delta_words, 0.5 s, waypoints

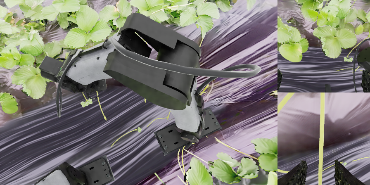R -161 623 254, 0 93 37, 100 -3 8, 35. L -345 321 158, -19 89 42, 91 -1 42, 94. Camera 1127, -1 95 32, 100 1 0

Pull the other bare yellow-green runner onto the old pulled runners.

R left 3 down 5 away 14 tipaway 3 cw 1 tipleft 1 open 1 L right 0
